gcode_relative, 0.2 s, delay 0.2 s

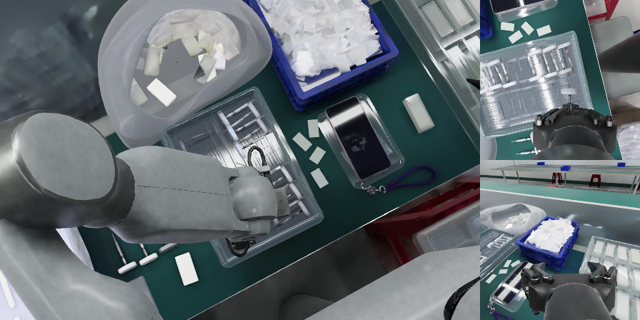R 300 -449 216, 75 34 -57, 41 -91 0, 89. L 253 63 96, 0 -1 -100, -97 26 0, 4. Camera 170 102 1144, 18 -9 -98, -46 -89 0

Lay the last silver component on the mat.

T2 G91 G1 X5.9 Y9.2 Z-2.2 A0.1 B0.0 C-5.9 S0.0
